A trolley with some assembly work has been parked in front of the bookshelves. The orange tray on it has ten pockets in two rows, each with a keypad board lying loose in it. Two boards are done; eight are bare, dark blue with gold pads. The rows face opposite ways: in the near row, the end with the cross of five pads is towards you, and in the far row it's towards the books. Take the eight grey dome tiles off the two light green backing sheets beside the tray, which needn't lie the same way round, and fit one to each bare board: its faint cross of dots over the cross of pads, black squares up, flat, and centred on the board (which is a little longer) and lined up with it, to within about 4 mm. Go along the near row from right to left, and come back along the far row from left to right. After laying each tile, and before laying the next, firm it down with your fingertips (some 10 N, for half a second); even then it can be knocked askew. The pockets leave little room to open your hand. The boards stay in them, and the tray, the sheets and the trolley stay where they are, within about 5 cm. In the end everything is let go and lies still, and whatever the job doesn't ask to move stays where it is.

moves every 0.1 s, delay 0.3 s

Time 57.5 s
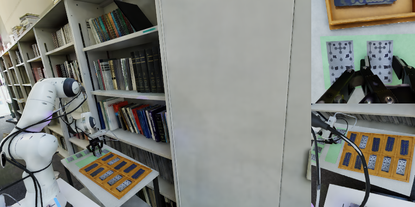C514 R363670545514598486430500429042e362521472

R500492498
R500481498
R502472493500508500490
R504463488500516500490
R507463478501524500490
R510466469501528500490
R513474460501530499490
R516480455501530499490
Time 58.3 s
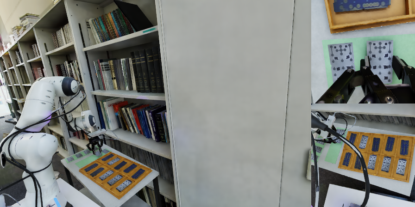C514 R363665544513598484425499434042e361519470

R517486453501531499490
R516488454502531499490
R516490456503531499490
R516491458504531499490
R516491458504531499490
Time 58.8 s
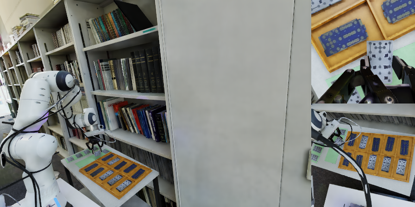C514 R368660531507597478407499463042e362511462

R516491459504531499490
R516491459504531498490
R516491460505531498490
R516492460505531498490
R515493461504529498490
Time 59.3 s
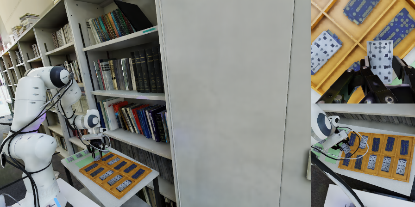C514 R374659515499597476400499498042e363506455

R512493472504522498490
R511496477504520497490
R509498481504519497490
R509499483504519497490
R509499485504517498490
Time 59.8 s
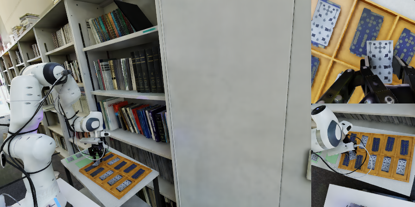C514 R379660500492597477404499529042e364502448

R508499488504516498490
R507499492504514498490
R507500494503514498490
R506500495503513498490
R507501495503513497490
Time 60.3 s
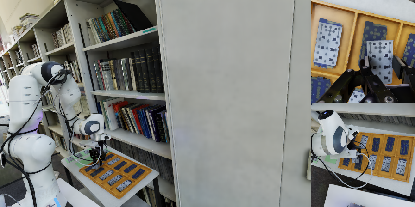C514 R380661494489597479410500544042e364501446

R507502496503513497490
R506501497503510498490
R505500500503508498490
R505499501503506498490
R505498502503505498490
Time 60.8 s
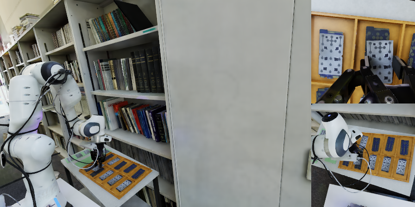C514 R381663491487597480416500555042e365501446

R505498502503504498490
R505498502503504498490
R503498501502503498490
R501498501502502499490
R500497501
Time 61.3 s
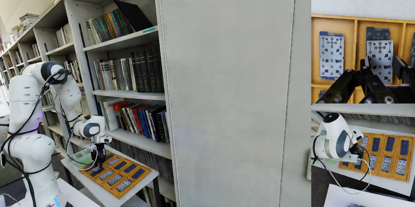C514 R382663491487597482418500558042e365501446

R499497501
R499497500
R498498500
hold
hold
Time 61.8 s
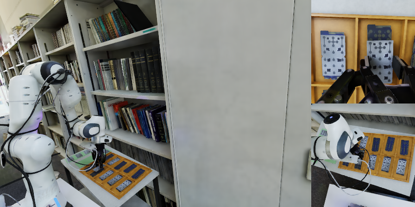C514 R383663491488598484420500560042e365501445

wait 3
R497503496500501500490
R494504493
R494504493
R494505493
R495506494
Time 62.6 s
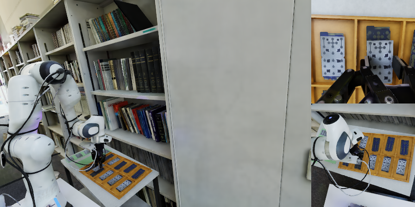C514 R382663491488598484420500560042e365501445

R495507495
R497506496
R497508498
R498510499
R499509500
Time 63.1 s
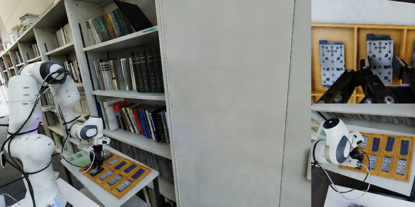C514 R380664488488598484420500560042e365501445

R499510500
R499510501
R500508501
R500507502
R500506502
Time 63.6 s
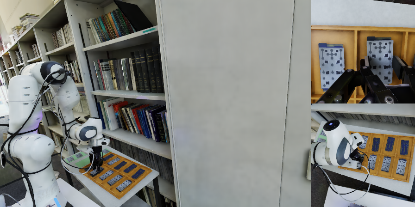C514 R379665487488598484420500561042e365501445

R500506502
R500506502
R500505502
R500504503
R500502503
R500501503
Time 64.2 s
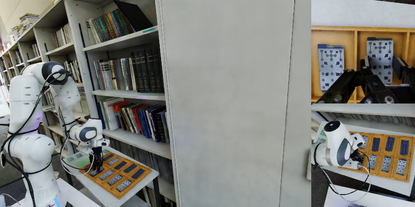C514 R379667487488598484420500561042e365502447

R500500502
hold
hold
hold
hold
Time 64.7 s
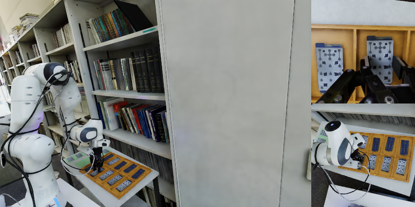C514 R379668488488598484420500561042e366503448

R499499499500501500514
R500499499500501500510
R500499499500501500510
hold
hold
hold
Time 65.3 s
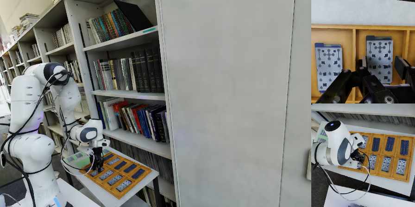C514 R379668488488598484421500561051e366502448

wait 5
R500493499
R500487499
R500485498
R499484497
R499487496499500500471
R499491496498500501471
R498494495498500501474
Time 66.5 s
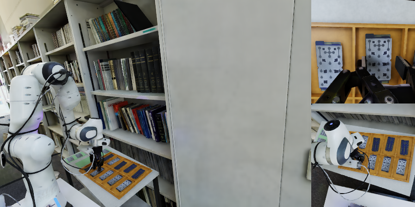C514 R380666489488598485421500561052e365502447

R499496495498500501484
R499496496498500501494
R499496496
R500497497
R501497498
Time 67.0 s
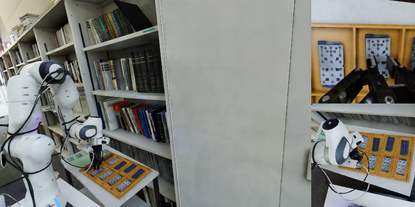C514 R379664488488598485421500561023e364500444

R501499499
hold
hold
hold
R501506502
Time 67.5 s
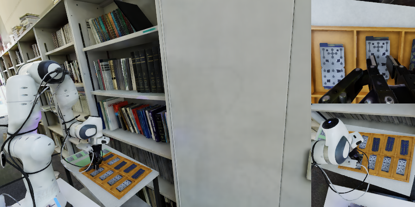C514 R379663488487598484421500561024e364500443

R502511504
R502515504
R502518504
R502520504
R503521505
R503520505
R503519505
R502519505
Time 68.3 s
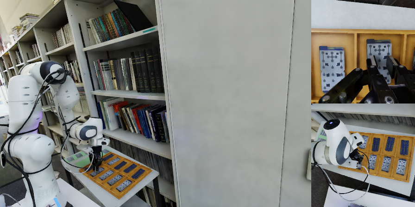C514 R379665486487598483421500561024e365501445

R502519504
R502519504
R502519504
R502519504
R502519504
R502519504
R502519504
R502519504
R502519504
R502519504
R502519504
R502519504
R502519504
R502519504
R502519504
R502519504
R503507506
R503495507
R503487507
R503481506
R501477510501492499500
R500476513501484499500
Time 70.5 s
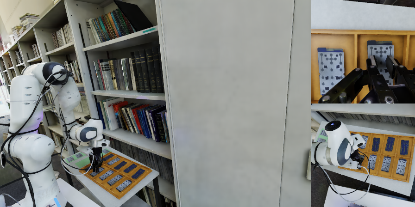C514 R379667486487598483421500561024e365502446

R499479523501477499536
R498483533501474500536
R498490542500472500534
R497496547500472500524
R496501550499472500514
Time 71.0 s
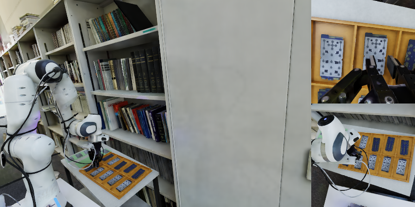C514 R379659491490598483414500550031e362499442

R496507552499471501505
R496510553499471501500
R496512554499471502500
R496512554498471501500
R496512555498471501500
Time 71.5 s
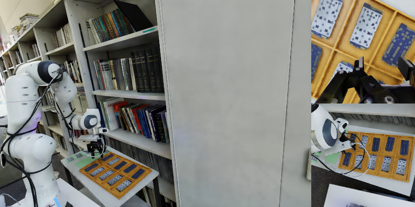C514 R378654506498598482402501520060e361500445

R495512555498471501500
R494513556498471501500
R494513556499471501500
R494513556499471502500
R494515556499472502500
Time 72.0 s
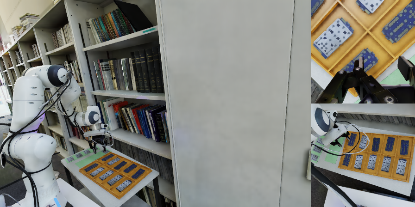C514 R377654523504598481401502486060e363505454

R494517556498472501500
R494523554498472501500
R493528549498474501500
R494528540499479502500
R495531532499481502500
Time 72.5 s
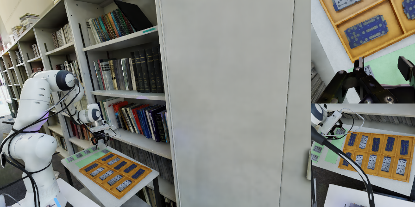C514 R376654541510598483411502455060e364512463

R496530526499482501500
R495529522499483501500
R494527520500485501500
R493523517500488502500
R494522514500491502500
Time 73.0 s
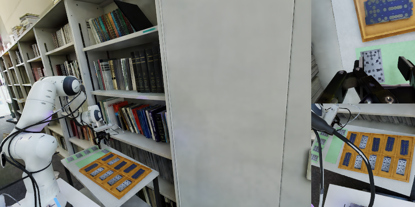C514 R376660551514598485424501435060e365519470

R494522512501494502500
R494522511501495502500
R494522510501496502500
R494522510501496502500
R494520510502496501500
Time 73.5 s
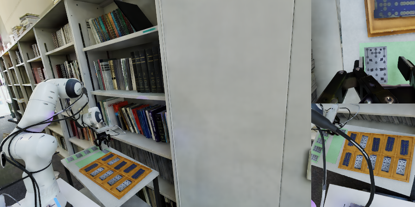C514 R376663554515598485429500429060e365523473

R494519510502496501500
R494517510502496501500
R494516511502497502500
R494515511502497502500
R494515510502497502500
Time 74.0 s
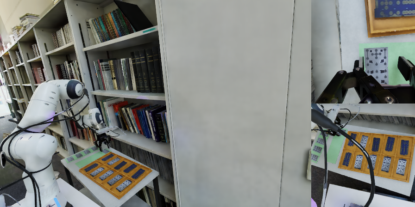C514 R376666554516597484430499429060e366525475

R494514509502497502500
R495510506502498501500
R497505504
R499500502
R500497501
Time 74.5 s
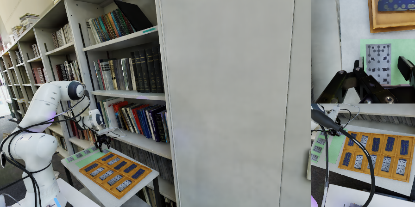C514 R375669555515598485431499427060e366527476

R500498499
R501498499
R501499498
R501499498
R501499498
R501499498
R501499498
R501499498
R501499498
R501499498
R501499498
R500499498
R500499498
R500499499
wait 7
R500500500500500500471
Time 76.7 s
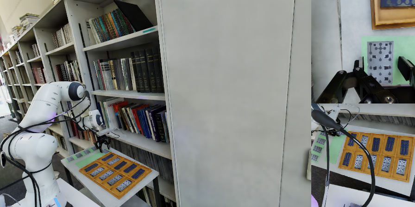C514 R374670556515598486432500427060e366527477

R500500500500500500471
R500500500500500500473
R500500500500500500484
R499501499500500500488
R499501500500500500488
R500500500500500500488
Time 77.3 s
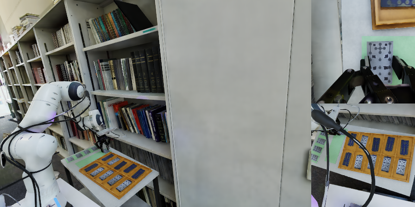C514 R375670556515598486432500427042e366527476

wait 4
R500490500
R500479500
R499471496500508500490
R498466489499516501490
R495469478498523501490
R492473469497527502490
R490481462497528502490
R489487458497529502490
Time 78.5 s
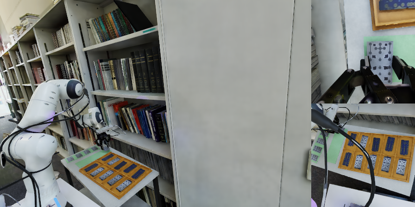C514 R375663557515598488427503432042e366523474

R490491457497529501490
R490493457498530501490
R491494459499530501490
R492495461500530501490
R492495462500529501490
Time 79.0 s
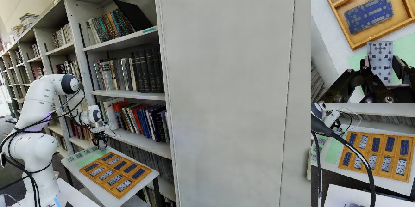C514 R374659547510598483410501456042e365517468

R492495463500529501490
R492494464501530501490
R492494464501530501490
R492494464501530501490
R492494464501530501490
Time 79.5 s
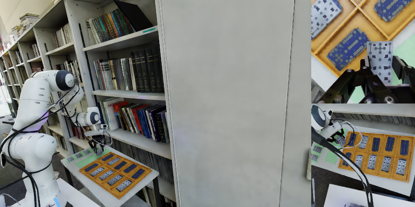C514 R371659531502598479400501493042e363511461

R493495465501529501490
R493496466501528501490
R495496476501521501490
R495498480501520500490
R495499484501519500490
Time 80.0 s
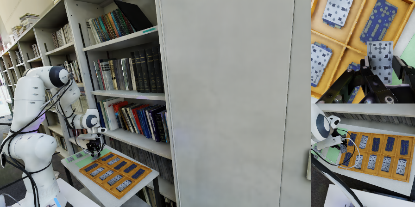C514 R369659517495598480404501528042e362506455

R495501485501518501490
R496501488500515501490
R497501492500514501490
R497502495501513501490
R497503497501513501490
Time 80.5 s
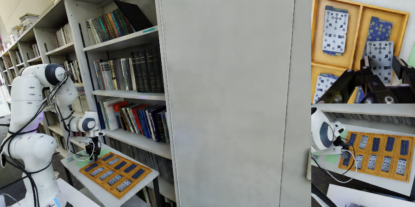C514 R368660510491598482412501547042e361503451

R498503497501513501490
R498504497500513501490
R498503499500511501490
R498502501500508501490
R498500503500506501490
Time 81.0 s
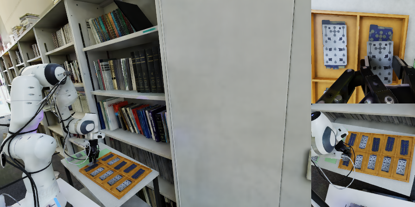C514 R367662505489598483419501559042e361503450

R499500504500505501490
R499499505501504501490
R499499505501504501490
R499500504
R499500503
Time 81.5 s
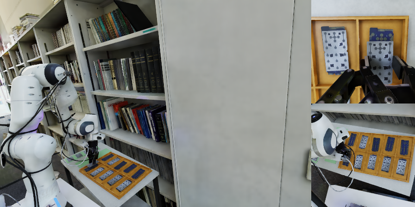C514 R367663504488598484423501564042e361503450

R499500502
R499500502
R500500502
R500500502
hold
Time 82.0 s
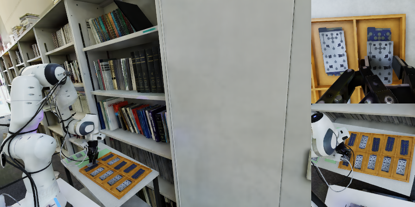C514 R367663505487598485425500566042e361503450

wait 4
R496502496
R493504493500502500490
R493504492
R493506491
R494507491
R494508491
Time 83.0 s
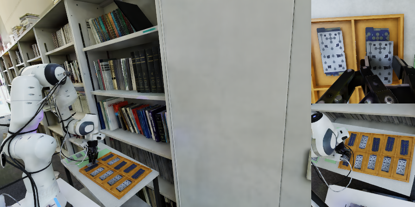C514 R366663505487598485426500567042e361503450

R494509493
R495510494
R496508495
R496507496
R497506497
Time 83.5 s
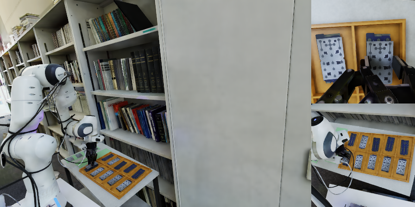C514 R364665503487598485426500567042e361504451

R497504497
R497503498
R497502498
R497502498
R497502498
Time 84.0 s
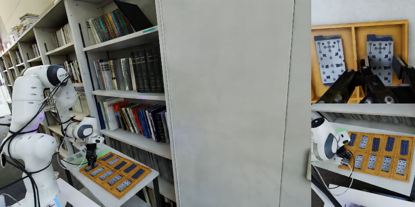C514 R364667502487598485426500567042e361505453

R497501498
R497501498
hold
hold
hold
hold
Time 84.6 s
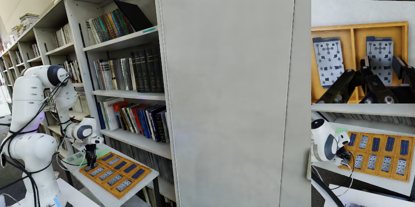C514 R363668502487598485426500567042e361505453

hold
hold
hold
hold
hold
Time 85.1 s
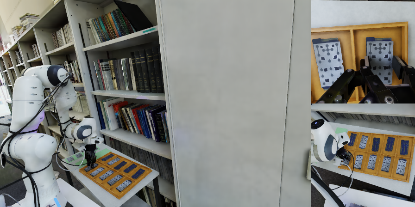C514 R363668502487598485426500568042e361505453

R500499500500499500514
R500499500500499500510
R501499500500499500510
hold
hold
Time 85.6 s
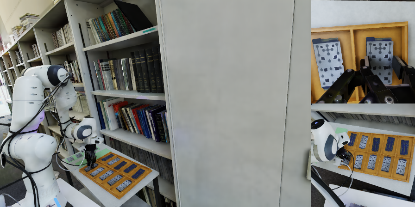C514 R363668502487598486426500568046e361505453

hold
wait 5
R501493500
R501487499
R501485499
R500485496
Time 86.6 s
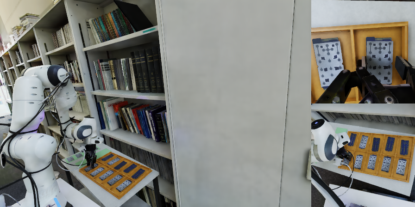C514 R363667502487598486426500568052e361505453

R499489494498500500471
R499493493498500501471
R498496493498500501474
R498498493497500501484
R498498494497500501494
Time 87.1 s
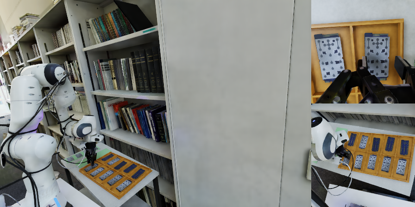C514 R364664504487598487426499567045e360503450

R498498495
R499498497
R499498498
hold
hold
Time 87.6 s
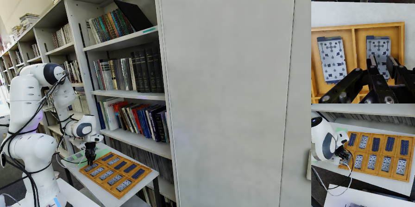C514 R364663502487598486426500567024e360502449

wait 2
R501506503
R501511505
R501515505
R501518505
R501521504
R502522504
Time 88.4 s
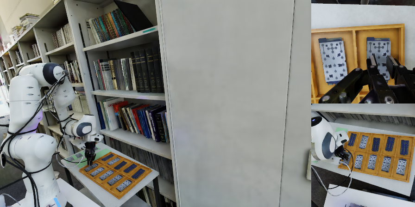C514 R363663502486598485426500567024e360502449

R502521504
R502520504
R502519504
R502520504
R502521503
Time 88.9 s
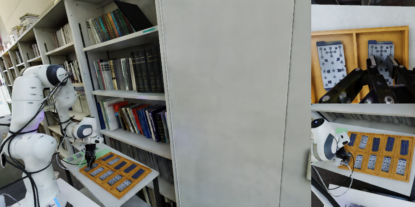C514 R363667500486598483426501567024e361504452

R502521503
R502521503
R502521503
R502521503
R502521503
R502521503
R502521503
R502521503
R502521503
R502521503
R502521503
R502521503
R502521503
R502521503
R503508505
R503494506
R503487506
R503481505
R497478506502508498500
R492477507501516498500
R482480511500523498536
R473484514500526498536
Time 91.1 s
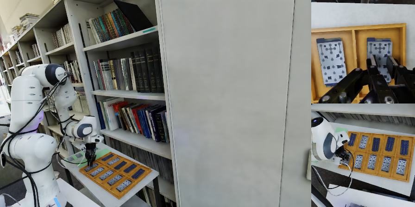C514 R363664502486598485426500568024e360503450

R464490519500528498534
R459494522500529498524
R458498525501529499514
R459500529501529499505
R460502531502530499500
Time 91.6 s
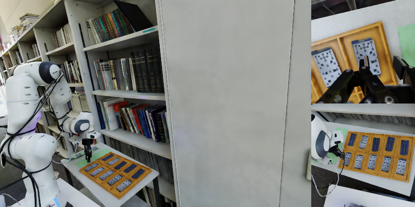C514 R358658507487598488446503584050e357500446

R461504533502530498500
R461507533502530498500
R460509533502530498500
R462510533502530498500
R463511534502530498500
